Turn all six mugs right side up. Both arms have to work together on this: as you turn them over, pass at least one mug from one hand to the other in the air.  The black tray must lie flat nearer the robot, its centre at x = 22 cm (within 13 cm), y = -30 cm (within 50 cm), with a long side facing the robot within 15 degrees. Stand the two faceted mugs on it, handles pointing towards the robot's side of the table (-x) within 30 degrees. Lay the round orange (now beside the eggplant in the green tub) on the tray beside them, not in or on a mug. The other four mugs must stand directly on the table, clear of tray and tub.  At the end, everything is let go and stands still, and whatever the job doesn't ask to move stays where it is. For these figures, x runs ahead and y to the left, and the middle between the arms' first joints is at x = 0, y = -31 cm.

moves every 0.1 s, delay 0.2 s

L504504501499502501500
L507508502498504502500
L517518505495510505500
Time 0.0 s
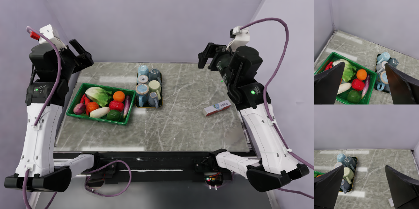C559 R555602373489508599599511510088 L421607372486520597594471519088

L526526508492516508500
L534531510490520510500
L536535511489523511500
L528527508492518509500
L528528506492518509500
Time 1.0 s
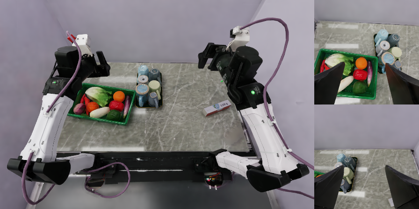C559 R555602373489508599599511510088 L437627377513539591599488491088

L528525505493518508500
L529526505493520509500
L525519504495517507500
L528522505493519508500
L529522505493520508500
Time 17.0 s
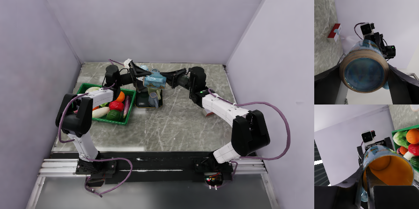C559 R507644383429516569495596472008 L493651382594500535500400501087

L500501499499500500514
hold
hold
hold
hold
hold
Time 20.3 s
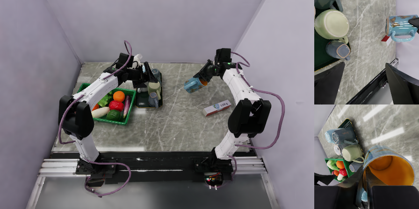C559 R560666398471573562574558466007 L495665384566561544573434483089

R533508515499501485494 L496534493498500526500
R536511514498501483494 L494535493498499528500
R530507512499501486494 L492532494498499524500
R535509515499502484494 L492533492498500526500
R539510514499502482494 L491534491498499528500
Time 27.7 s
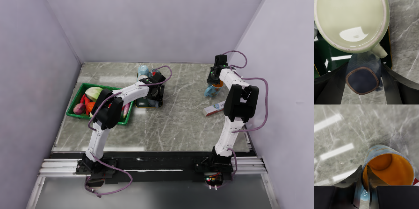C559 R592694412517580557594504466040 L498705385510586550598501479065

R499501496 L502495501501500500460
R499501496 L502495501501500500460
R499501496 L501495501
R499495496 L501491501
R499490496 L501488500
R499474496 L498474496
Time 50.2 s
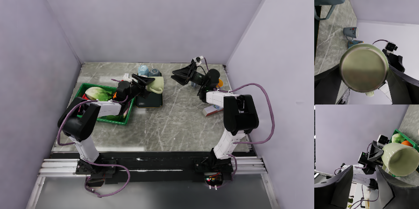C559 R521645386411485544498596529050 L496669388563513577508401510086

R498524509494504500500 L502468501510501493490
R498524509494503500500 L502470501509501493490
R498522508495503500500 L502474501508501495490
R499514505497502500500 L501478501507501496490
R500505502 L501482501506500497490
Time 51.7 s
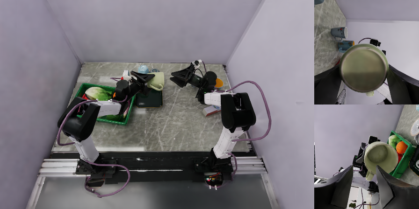C559 R521652388413487548498597523050 L497661388564501577501400501086

hold
hold
L500502500
L500503500
L500502500
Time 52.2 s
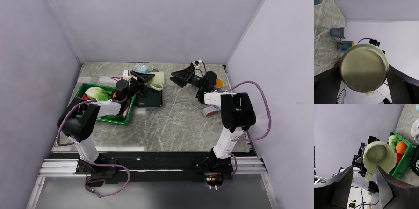C559 R521652388413487548498597524050 L497660388564501577501400501086

L500503500
R496498500 L500503500
R492497501 L500502500
R482496502 L500502500
R473495504
R468495505
R467497507
R471502509498504500500
R474504511497505499500
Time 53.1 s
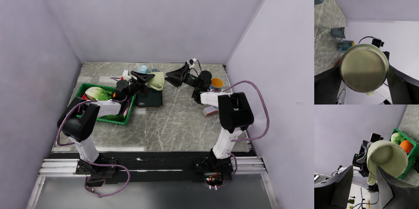C559 R511649386411485543497596527050 L497661388564502577501400502086

R483505512497505499500
R489507513496505499500
R495508513496505500500
R498507513496504500500
R499506511497504500500
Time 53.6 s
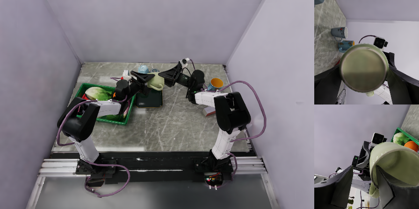C559 R504649385411486544498596527050 L496661388564502577501400502086

R499505510497503500500
R499504509497503500500
R499504509497503500500
R499505508497502500500
R499504505
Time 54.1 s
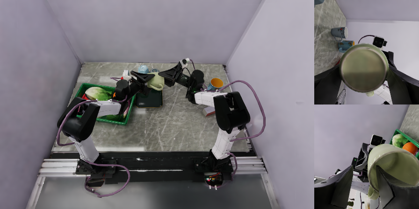C559 R504649387412486546498596526050 L496661388564502577501400502086

R499503503498501500460
R499501500499500500460
R499499499500500500462
R500497499501499500488
R500497499502499500491
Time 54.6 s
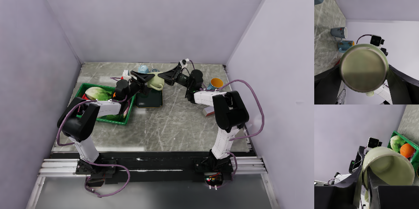C559 R503651389413488548499597522009 L496660388564501577501400501086

R500497499503499500492
R500498498503499500492 L500502499
R500498498 L500502499500500500514
R500498498 L500502499
R500498498 L500502499
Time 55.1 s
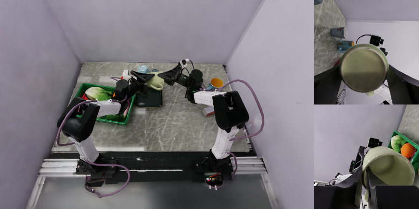C559 R503651388413488547498597523008 L497660388565501576501400501087

R502499500502500500493
R501499499500500500493
R501499500500500500493
R504499500 L497502500
R507500500 L494502499
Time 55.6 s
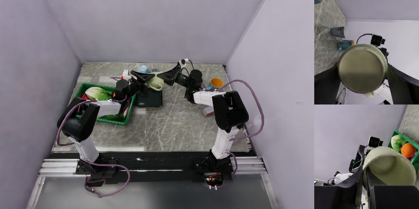C559 R502651388412487546499597525008 L497660388565501576501400501088

R516500501 L485502499
R524500502 L476502499499499501500
R536504499499501495493 L473505501499499505500
R546509496499502491493 L472508504498499510500
R551515488499503485493 L479512507498500516500
R551517481498503482493 L486518509496501521500
R536505477501500484493 L497531507491503522500
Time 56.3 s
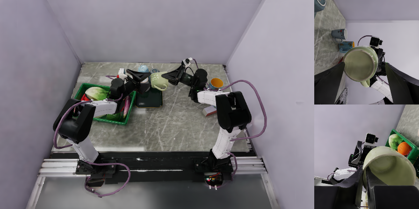C559 R514655389412493547506597525008 L488655389563499577504400495089

R531499472503498484493 L501545507487504525500
R532502470503497482493 L499554506484504527500
R531507472500498484493 L497553505484503525500
R535512472499498483493 L496551506484503526500
R536515470498498482493 L495554505484503527500
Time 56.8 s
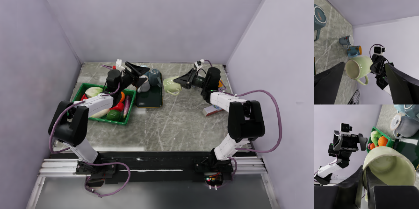C559 R528658384414511550528592527008 L488652394563508577524403490089

R530514470498497484493 L495554504484502525500
R532510469499496484493 L493557505483502526500
R533505469501496483493 L493564505482501528500
R529500473501496485493 L493565505481501526500
R532498473502496484493 L492567505481501527500
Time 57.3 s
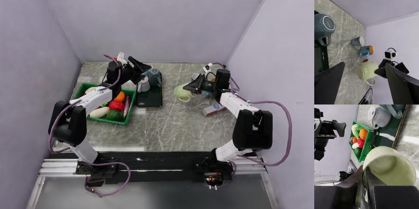C559 R542667377420532551549584524008 L488652397562521576544411489089

R534500472502497483493 L492570503481501529500
R530500473502497485493 L493567501481501527500
R533502472501498484493 L493566500481501528500
R533503471501498483493 L493565499481501529500
R529500474501498485493 L495564497481502526500
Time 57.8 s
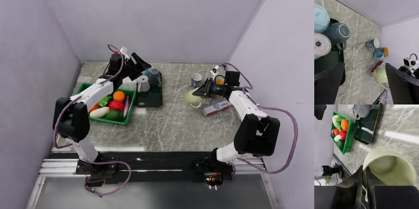C559 R557672370429549550567570526008 L485656404553537577565424492089

R532501473502499484493 L495565496481502527500
R533501472502499483493 L494566494481502529500
R529500475502499485493 L494564494481502527500
R532501474501499484493 L494563493482503528500
R533503474501499483493 L492564493481503529500
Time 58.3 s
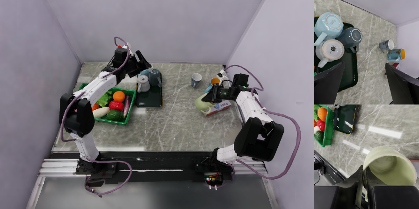C559 R569676364440561552579554527008 L484659408544548576579439493089

R529502475500499485493 L491562492482502527500
R531503474501499484493 L491562492481502528500
R532505473501499483493 L490563491481502530500
R528505474500499485493 L491560490482502528500
R530510472499500484493 L490561490482502529500
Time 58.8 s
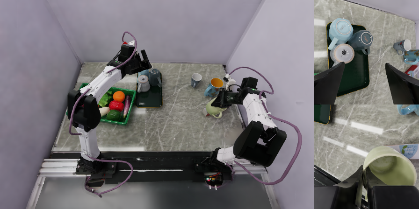C559 R583679359455572553589535529008 L484662413533557575590457494089

R527513471498500485493 L488562487481501529500
R526515471497500486493 L488559489481501528500
R522515474498500488493 L488560488481501526500
R516514478498499491493 L488560486481501524500
R511514482499499493493 L489560484482501522500
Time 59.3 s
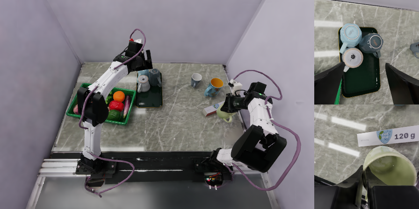C559 R595682353470579554595516528008 L483665417520564575597477494089

R508511486500500494493 L490558483482501520500
R507508489501500495493 L492555483483501518500
R506504492501501496493 L493551483483501516500
R504504494502501497493 L493551483484501515500
R502505494502501498493 L493552483484501514500
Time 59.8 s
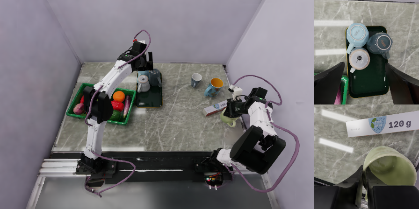C559 R599687349475582552595510529008 L482669418512567573599488495089

R500508493 L494554482484501513500
R500507493 L494554483484501513500
R500503495 L495553482484501512500
R500501496 L495551482484501511500
R499499496 L496548482484501511500
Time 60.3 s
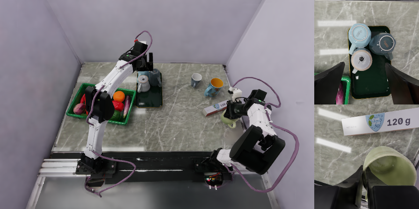C559 R600690349476582553595509530008 L481671419509568573600492495089

R499500495 L496547482484501510500
R498500494 L496547482484501510500
R498500494 L495548480484501510500
R498499494 L495545480485501510500
R498498496 L494534482487501508500
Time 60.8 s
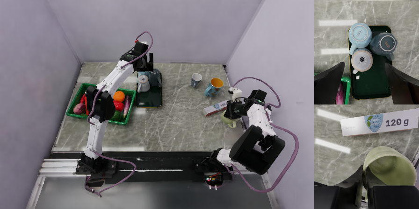C559 R600690348477581553595508529008 L481674419508570571600494495089

R498499498 L493521485491500506500
R498501498 L493510489494500503500
R498502498 L495504494497499502500
R498501499 L496502496
R498501499 L497501498
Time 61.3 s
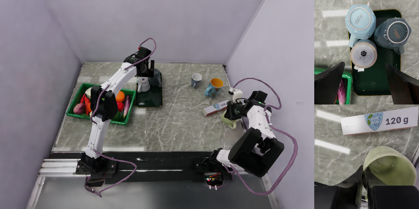C559 R600690348478581554595507529008 L481683414503577563600501494089

R498501499
R498501499
L500497501
L500496501
L500497501
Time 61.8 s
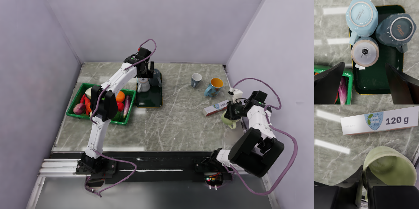C559 R600690348478581554596507529008 L480684414502578562600502494089

L500496501
L500496502
L500495502
L501495502
L501495502
L501495502
L501495502
R500503500 L501499503
R500506500 L501503504
R500514501500500499493 L501513507
R501519502 L501524509
R502521505 L502532510
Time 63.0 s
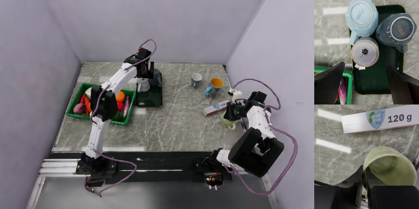C559 R599692346477582553595509528008 L480684414503578563600501494089

R505520508502500498493 L502538511
R506515510503500497493 L502539512
R507512511503500497493 L501543512
R506507510504500497493 L500540510
R506505509503500497493 L498535508
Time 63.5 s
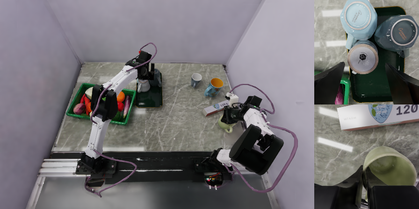C559 R599699345476582551595511528008 L482691416504576565600500494089

R504505506502500497493 L497527505
R503505505 L497522504
R503504504 L497521503
R503504503 L496522502497501501500
R503504503 L496522502497501501500
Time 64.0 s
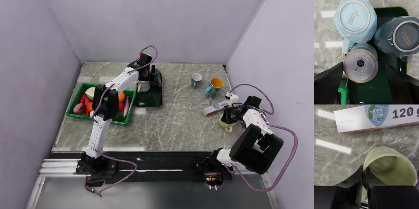C559 R599699347477581553596509528008 L482694418504576565600500494089

R503504502 L496522501497501501500
R503504501 L497520500496501501500
R502504500 L499516499497501501500
R502504500 L501507499
R502504500 L503499499
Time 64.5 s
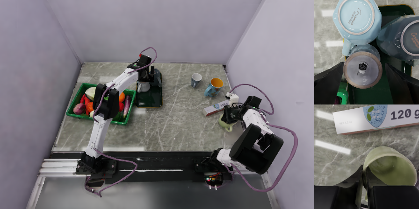C559 R600700347478581554596508528008 L480700418503578563600501494089

R502504500499500499535 L502495500501501499460
R502504500499499499535 L502495500501500499460
R501504499499500500530 L502495500501500499460
R500503496 L501495500501500499460
R499502496 L501495500501500499460
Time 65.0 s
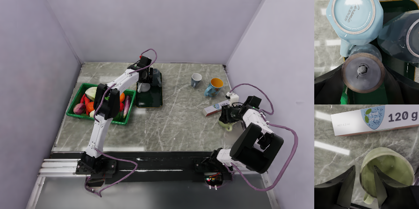C559 R601700348478580555596507528042 L481701418503578562600501493072

R498501496 L501495500500500499460
R498501497 L501495500
R498495496 L501492500
R499490496 L501488500
R499474497 L501475500
R500458500 L501462499501500498490
R497445506501500501500 L503454497501500493490
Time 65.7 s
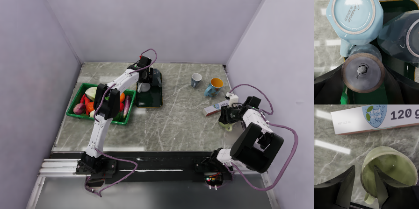C559 R599701347477582553596509528042 L481701418503578562600501493072

R491443509501501504500 L505449496503499488490
R476455510498502513508 L506451492503498481490
R463467511495503521508 L506447490504497476490
R466478508495503520506 L505448494506497479490
R463481512495504523500 L508447499509496477490
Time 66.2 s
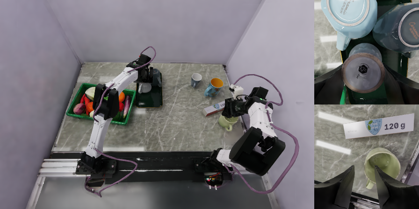C559 R596684351473580553595514528049 L482696411513583555599489493072

R461478516496505525500 L513450502510497475490
R466477516498504522500 L513457501508497478490
R463474519498504523500 L513455501508498476490
R461472520498505525500 L514451502509497474490
R466474518498504522500 L512452502510498477490
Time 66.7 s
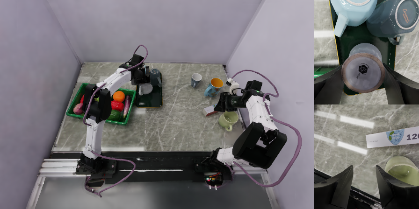C559 R585681356458576550591535523049 L483692407527579555595470497072

R463473520498504524500 L513449501510497476490
R462471523499505525500 L515446503511498473490
R468473522500504522500 L514450504510498476490
R465470525501504523500 L514449502509498475490
R464467528501505525500 L515447502510498473490
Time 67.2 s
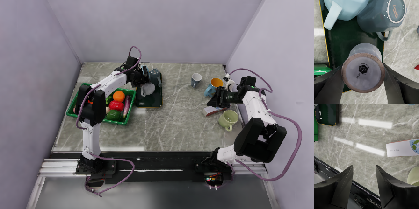C559 R574677360444568547582555517049 L485689403540573555588452501072

R469469525502504521500 L514450502510499476490
R466467526502503523500 L514448500510499474490
R464466527501504525500 L515444501511499473490
R470470524501503522500 L513446502511499476490
R466470524500503524500 L514445500510500474490
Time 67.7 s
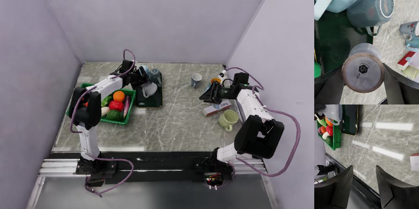C559 R563672367434557549569572510049 L487686400552564557576435504072

R464471523499503526500 L515442500511500472490
R470476519499502522500 L513446500511500475490
R466474519499501524500 L512446498510500474490
R465471522499502525500 L513442498511500472490
R470474518500501522500 L512444499511500476490
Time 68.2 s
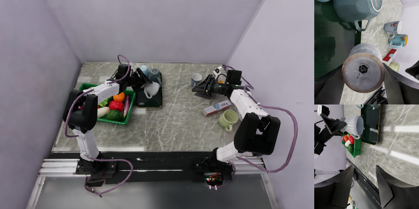C559 R552666374425542551551586506049 L489683396562553558560421508072

R467472519500501523500 L512442497511500474490
R467469521500502524500 L512439497512500472490
R472471518501502520500 L510442498512500475490
R469470519501502522500 L510442496511501474490
R471469520501503522500 L511440496512501474490
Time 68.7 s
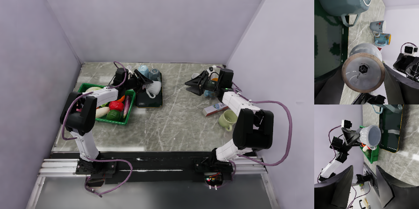C559 R538662381418523553527596499049 L491678393571537560539409511072

R475472519501503520500 L509442496512501476490
R476475516501503516500 L509444495512501477490
R480476513502504513500 L509444495512501479490
R482477511503504510500 L508445495513501481490
R484481510503504509500 L507448495512501483490
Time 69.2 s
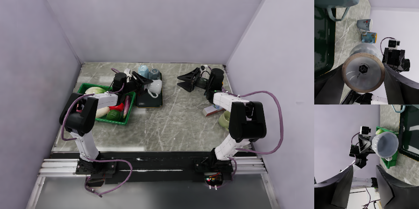C559 R528657386416509553509600496049 L493674391574523563521403512072

R488485510503504507500 L507450496512501484490
R492486510503504506500 L507453496512502486490
R493487508503503505500 L507455496512502488490
R493487507503503504500 L507458495511502489490
R492487506503502503500 L507461494510502489490
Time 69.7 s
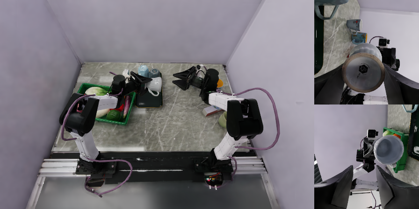C559 R524655387416505554503600495049 L493670391575515565510401510072

R491488505504502503500 L508462494510502490490
R493488506504502502500 L508463495510502491490
R496487506504502502500 L508463496510502492490
R499487506504502502500 L507465497510502493490
R500487506504502502500 L506467497510502494490
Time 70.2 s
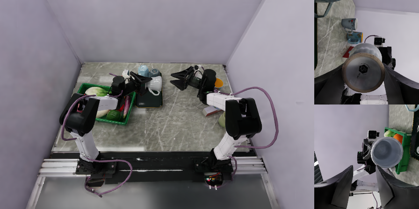C559 R521656387416505554502600495049 L493669390576511565506401510072

R500487506504502502500 L505468497510502494490
R500487506504502502500 L506468497509502494490
R500487506504502502500 L505470497509502494490
R499488504504501502500 L504474497508501496490
R499491503503500501500 L502478499506501497490
